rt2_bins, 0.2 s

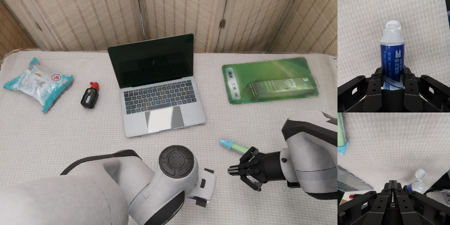R 332 -170 116, -5 72 -69, -100 -7 1, 1. L 260 -20 78, -1 -6 -100, -99 15 0, 28. Camera 144 -18 886, 41 9 -91, 15 -99 -3

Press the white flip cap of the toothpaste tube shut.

0 127 141 119 137 128 128 255 136 140 138 115 127 137 255
